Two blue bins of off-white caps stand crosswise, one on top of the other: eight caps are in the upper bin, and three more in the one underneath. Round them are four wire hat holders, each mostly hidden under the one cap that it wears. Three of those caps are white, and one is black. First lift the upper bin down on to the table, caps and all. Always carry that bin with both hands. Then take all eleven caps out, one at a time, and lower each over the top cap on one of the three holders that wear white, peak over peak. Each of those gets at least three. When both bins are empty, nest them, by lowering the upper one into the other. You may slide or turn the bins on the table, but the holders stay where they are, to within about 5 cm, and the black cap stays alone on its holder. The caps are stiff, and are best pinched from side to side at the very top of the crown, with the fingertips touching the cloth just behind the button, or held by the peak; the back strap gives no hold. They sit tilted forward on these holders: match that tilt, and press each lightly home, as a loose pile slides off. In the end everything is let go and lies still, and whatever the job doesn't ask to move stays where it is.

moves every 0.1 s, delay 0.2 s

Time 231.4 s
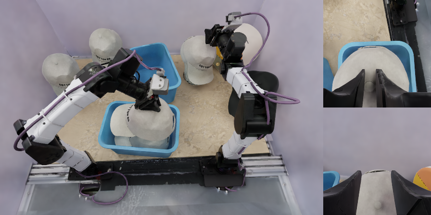C560 R555633432476485596596513526046 L498640330580559489486501401016

L499502500
L496496503501498500490
L494491507501496499490
L486485517503491497490
L478481527504488495490
L475482532504486495490
L474483535504485494490
L476485535504486494490
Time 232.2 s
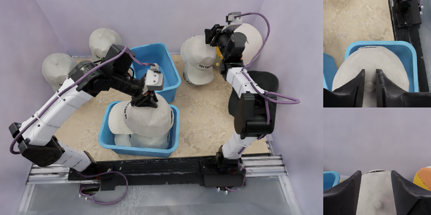C560 R555633432476485596596513526046 L494635334583556496492504400016

L476486538504485493490
L475486540504485493490
L476487541504485492490
L476489541504485492490
L485494530503490494490
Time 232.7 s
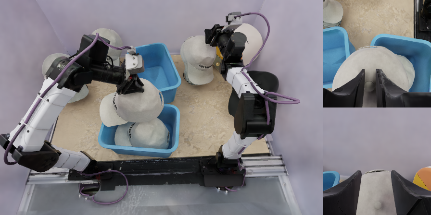C560 R555633432476485596596513526046 L483629346585549516512511401016

L485495530502490494490
L483495533502490494490
L476494541503486493490
L482497533502489495490
L484497532503490494490
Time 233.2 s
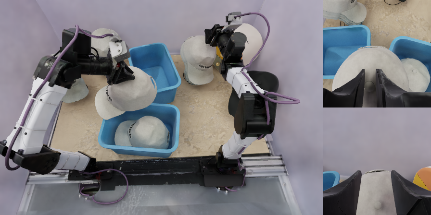C560 R555633432476485596596513526046 L474624357585542532528515405016

L482495533503489493490
L475494541504486492490
L481496534503489494490
L482496534503489494490
L481496536503489494490
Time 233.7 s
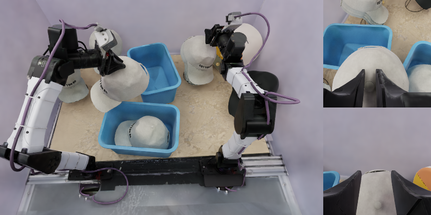C560 R555633432476485596596513526046 L465621368582534546543517411016

L474497545504485493490
L480500538502488495490
L481503540502488495490
L479504544502487495490
L471504551503483494490
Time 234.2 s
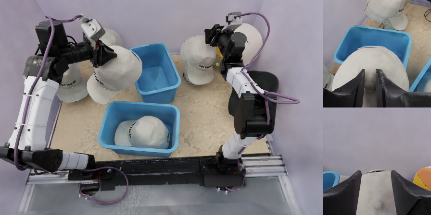C560 R555633432476485596596513526046 L457616378577526559556519419016

L476506544502486496490
L475508545502484496490
L474507547502483496490
L468507554503480495490
L472509546502483496490
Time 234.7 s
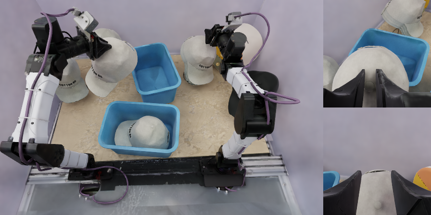C560 R555633432476485596596513526046 L450615387571520568565519427016

L472512547502482496490
L470512548502481496490
L466511554503479496490
L463515558503477496490
L462517559503476496490
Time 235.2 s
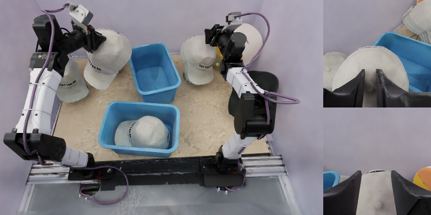C560 R555633432476485596596513526046 L443615400560514579577518438016

L463515556504476496490
L463516555505476495490
L463518555505476495490
L463519553506476495490
L466526551506476495490
